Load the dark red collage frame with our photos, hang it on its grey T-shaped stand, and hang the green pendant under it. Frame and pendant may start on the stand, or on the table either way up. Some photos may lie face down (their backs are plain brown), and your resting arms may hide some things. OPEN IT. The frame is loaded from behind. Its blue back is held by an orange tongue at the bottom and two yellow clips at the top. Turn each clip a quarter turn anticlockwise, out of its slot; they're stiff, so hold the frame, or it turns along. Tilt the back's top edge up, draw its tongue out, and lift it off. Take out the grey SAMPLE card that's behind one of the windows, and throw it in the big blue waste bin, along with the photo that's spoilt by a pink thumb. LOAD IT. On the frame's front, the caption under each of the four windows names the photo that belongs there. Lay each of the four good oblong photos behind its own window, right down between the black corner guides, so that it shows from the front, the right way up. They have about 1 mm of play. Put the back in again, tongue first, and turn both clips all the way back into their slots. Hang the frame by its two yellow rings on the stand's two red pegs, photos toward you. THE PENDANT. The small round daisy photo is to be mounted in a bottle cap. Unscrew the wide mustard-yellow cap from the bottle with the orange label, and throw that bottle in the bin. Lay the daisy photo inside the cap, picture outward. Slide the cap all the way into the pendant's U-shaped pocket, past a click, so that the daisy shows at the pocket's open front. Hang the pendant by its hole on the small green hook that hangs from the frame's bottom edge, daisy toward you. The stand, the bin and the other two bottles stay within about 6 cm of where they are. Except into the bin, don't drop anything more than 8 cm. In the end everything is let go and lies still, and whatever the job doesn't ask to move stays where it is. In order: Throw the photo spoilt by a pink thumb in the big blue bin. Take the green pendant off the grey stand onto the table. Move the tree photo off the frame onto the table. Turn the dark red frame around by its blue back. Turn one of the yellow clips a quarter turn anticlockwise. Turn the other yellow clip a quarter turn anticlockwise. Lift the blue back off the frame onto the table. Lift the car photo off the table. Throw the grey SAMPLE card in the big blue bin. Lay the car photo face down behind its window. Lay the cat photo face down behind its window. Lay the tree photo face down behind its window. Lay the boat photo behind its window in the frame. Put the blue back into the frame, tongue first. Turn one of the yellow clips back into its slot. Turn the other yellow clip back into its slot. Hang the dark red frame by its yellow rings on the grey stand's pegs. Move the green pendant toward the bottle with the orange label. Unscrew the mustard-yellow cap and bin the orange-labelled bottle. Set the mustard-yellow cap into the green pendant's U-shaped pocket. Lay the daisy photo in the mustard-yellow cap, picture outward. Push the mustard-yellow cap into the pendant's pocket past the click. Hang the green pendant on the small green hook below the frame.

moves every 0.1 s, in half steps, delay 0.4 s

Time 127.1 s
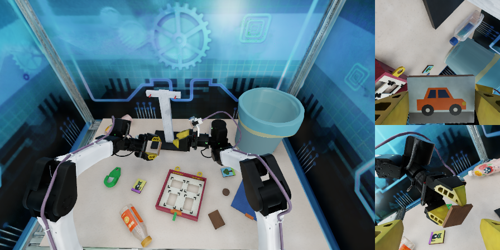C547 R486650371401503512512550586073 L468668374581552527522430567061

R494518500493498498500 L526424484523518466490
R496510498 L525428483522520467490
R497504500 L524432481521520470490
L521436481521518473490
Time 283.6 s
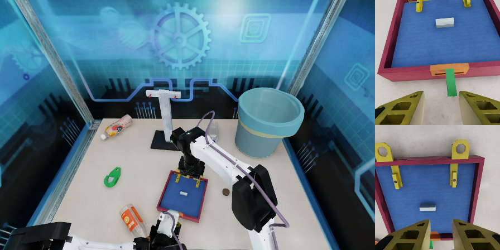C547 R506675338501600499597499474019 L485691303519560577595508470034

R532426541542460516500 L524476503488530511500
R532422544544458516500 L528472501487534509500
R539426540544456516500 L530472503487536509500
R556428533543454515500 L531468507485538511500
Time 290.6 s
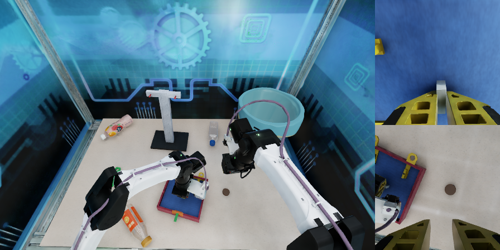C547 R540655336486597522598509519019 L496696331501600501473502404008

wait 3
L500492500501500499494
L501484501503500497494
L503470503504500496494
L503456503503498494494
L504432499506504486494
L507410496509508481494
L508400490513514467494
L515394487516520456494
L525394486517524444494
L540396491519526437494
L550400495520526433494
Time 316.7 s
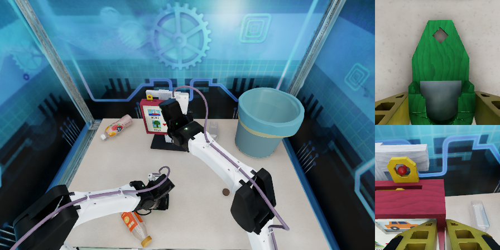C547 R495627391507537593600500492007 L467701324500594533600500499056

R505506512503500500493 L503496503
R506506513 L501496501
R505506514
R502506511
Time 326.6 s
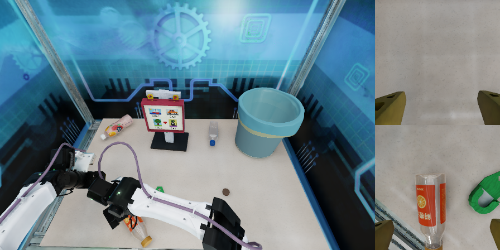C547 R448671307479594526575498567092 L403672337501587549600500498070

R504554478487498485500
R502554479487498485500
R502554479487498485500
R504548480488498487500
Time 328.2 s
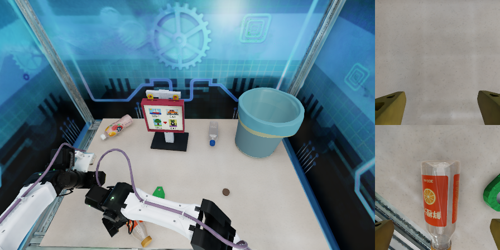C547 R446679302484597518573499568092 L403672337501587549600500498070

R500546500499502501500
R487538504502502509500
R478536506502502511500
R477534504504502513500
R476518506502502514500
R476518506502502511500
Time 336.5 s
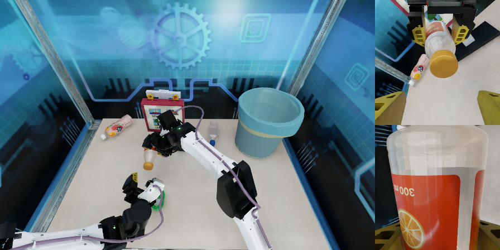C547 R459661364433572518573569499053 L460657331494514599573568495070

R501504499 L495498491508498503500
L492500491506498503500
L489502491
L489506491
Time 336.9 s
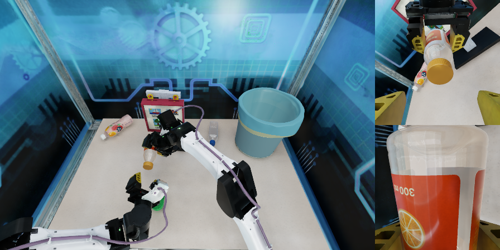C547 R459661364432571518573569499053 L463656331495508600571571498070

L489508491
L489510491
L490508492
L493506495
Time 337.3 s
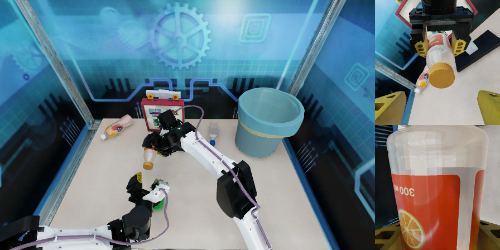C547 R459661364432571518573569499053 L463655331495506600570571499070

L496502498
hold
hold
hold
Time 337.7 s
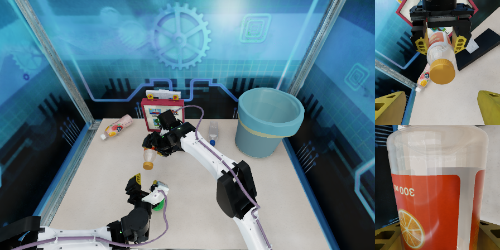C547 R459661364432571518573569499053 L462656330494506600570572500070

L498506518503502500500
L497510538506504500500
L497514551507506499500
L500506554509508498500
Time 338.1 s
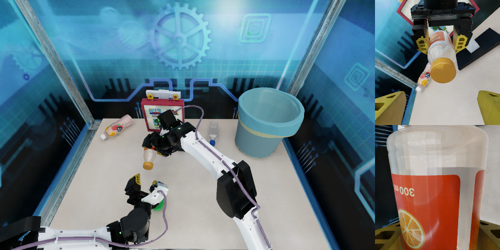C547 R459661364432571518573569499053 L462656330494505600570572500070

L509496543509512495500
L514490536509514495500
L514488530506512495500
L514488528506512495500
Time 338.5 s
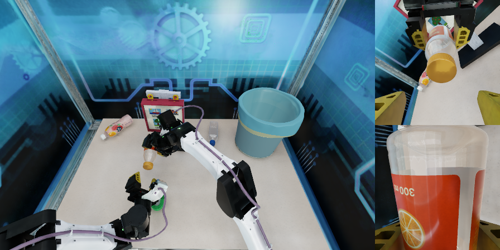C547 R459661364432571518573569499053 L459660335491504600568574503070

L516488521504510496500
L517488522504510496500
L517488525503508494500
L514486530503508494500
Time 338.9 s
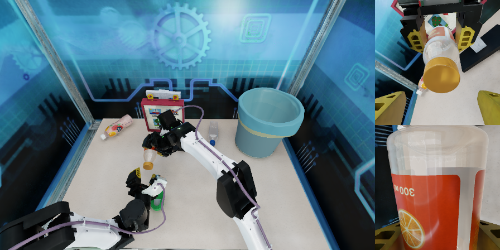C547 R459661364433572518573569499053 L459660339493502600568573503070

L516484529503506494500
L519484524503508494500
L519486518503508494500
L519488515503508497500
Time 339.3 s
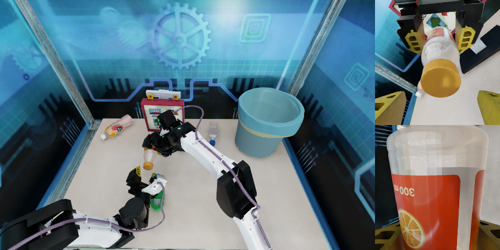C547 R459661364433572518573569499053 L459661341494502600568573503070

L516488515503506497500
L516486515502506496500
L514486512503504494500
L510492508
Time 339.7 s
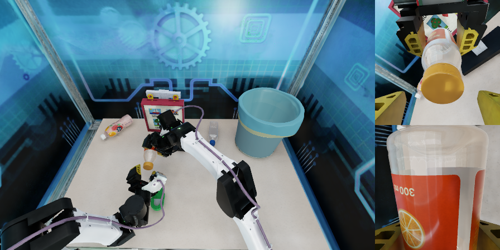C547 R459661364433572518573569499053 L459660342495502600568573502070

L504498502
hold
hold
L499500501500500500460
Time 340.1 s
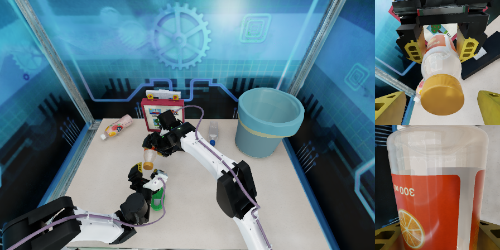C547 R459661364433572518573569499053 L461659344496501600569572502070

L499500501500500500460
L500500500500500500460
L499500499500500500463
L500500500500500500463
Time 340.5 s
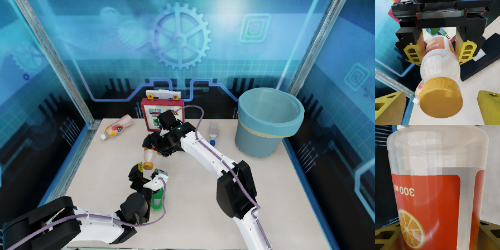C547 R459661364433572518573569499053 L461659344497501600570572501061

L500500500500500500463
hold
hold
hold
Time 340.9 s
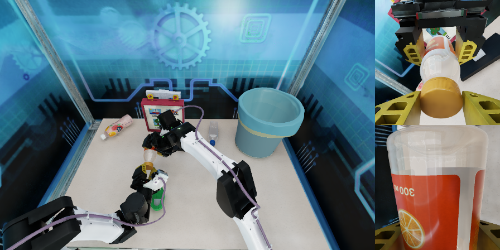C547 R459661364433572518573569499053 L461659344497501600570572501039

hold
L499500499501500459490
L499500499501500421490
L500500500503500384490
L499500499503500366490
L497500500505500356490
L497498500503498351490
R496498498 L497498500505498350490
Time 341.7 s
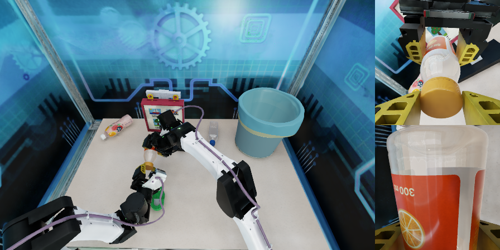C547 R459661364433572518573568498053 L461659344498501600585553502039

R497498497 L499498499505498350490
R497498497 L499498499505500350490
R497498497 L499498499505500350490
R497498497 L499498499505500350490
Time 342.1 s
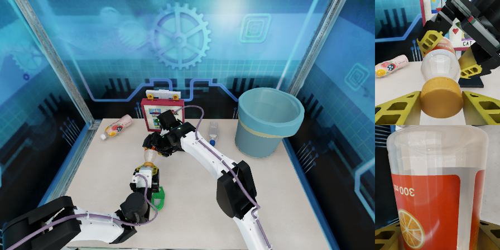C547 R459662365434572518573568498053 L461659344498501600599489503039

R497500497 L499498499505500350490
R499500496 L500498497505500350490
R498502491 L500498497505500350490
R496504487 L500498497503500390490
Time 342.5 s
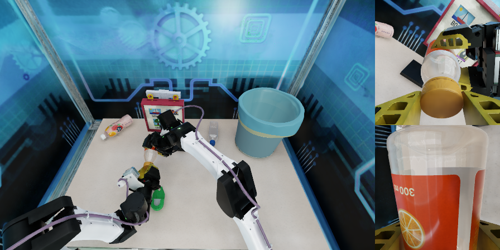C547 R459661365433572519573568499053 L461659344497501600575434503039

R496504487 L500500497502500431490
R498504489 L499498490502500463490
R498504489 L499498484501500480490
R498504489 L498498474502500487490
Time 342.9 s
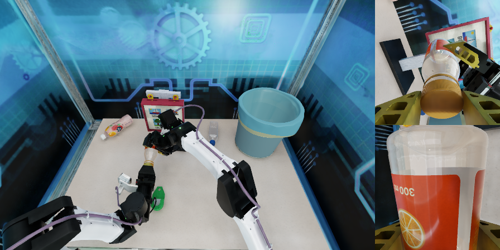C547 R459661366433571520573569499053 L461659344497501600516401502039

R498504489 L496500471500498492490
R498502491 L496498471500498494490
R497500497 L493498471
R496498501 L493498471
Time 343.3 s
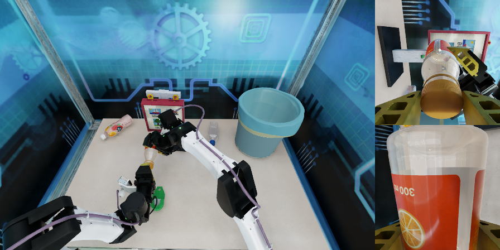C547 R459661366433571520573569499053 L461659344497501600496400501039

R497496506 L493498468
R500496508 L495498467
R502496514506504503490 L497498467
R503496516507504502490 L497498473
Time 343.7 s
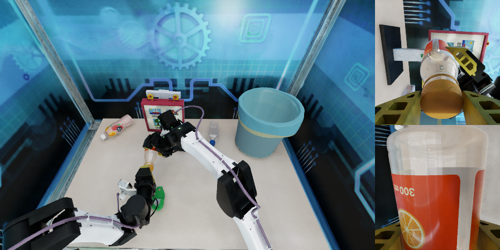C547 R459662364433573517573568498053 L461659342496501600494400501039

R505496517506504500490 L493498480
R506490516506504500490 L487498485
R506490516507504502490 L487500485
R506490516506504500490 L487498485
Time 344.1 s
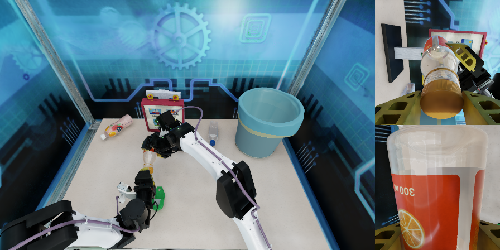C547 R458663362433572515573568498053 L462659339497501600494400501039

R506492513506504500490 L487500485
R505494509 L489498488
R505496506 L492500494
R504496504 L494502497
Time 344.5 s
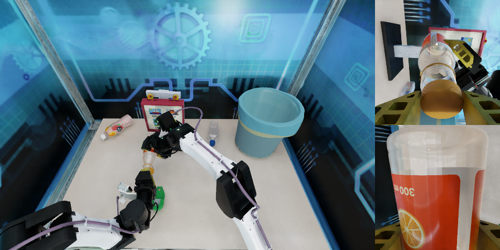C547 R458662363432572515573569499053 L462659339497501600494400501039

R504496502
R504496502
R503496500
R503496500
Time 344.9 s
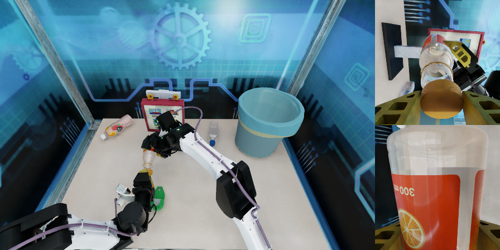C547 R458662363432572517573569499053 L461659337497501600493400501039

R503496500
R501496499
R501496499
R501496499
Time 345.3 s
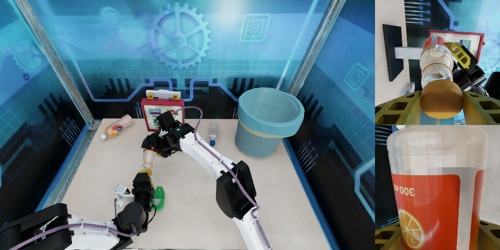C547 R458662364433572517573568499053 L460659337496501600493400501039

R501496499
R501496499
R503496500
R501494499
R500494500
R500494500
R501494501
R501494501 L501500480
R500494500 L502500460
R528480504509504498490 L500498465
R553468508516508497490 L494494484
R577456514524510494490 L489494499501494499490
R557460521524506497490 L491496502
R554462524529506496490 L493498501
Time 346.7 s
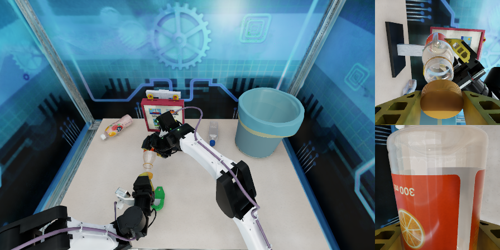C547 R458662363433572517573568499053 L462659333499501600494400501039

R553472520529504493490 L494498503
R569478513527506489490 L496498501
R550478517525504491490 L496498501
R554468521529504490490
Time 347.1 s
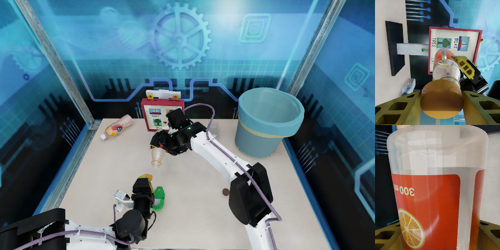C547 R469655364435571527574567500053 L461659332498501600493400501039

R557464518530504489490
R569466513530504486490
R553472514526504490490
R553468517527502489490
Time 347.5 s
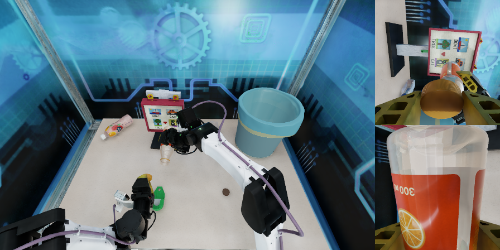C547 R479651365439570536576565504053 L461659332497501600492400500039

R556466514529502487490
R567464512532502485490
R552470513526502487490
R550462514529500487490
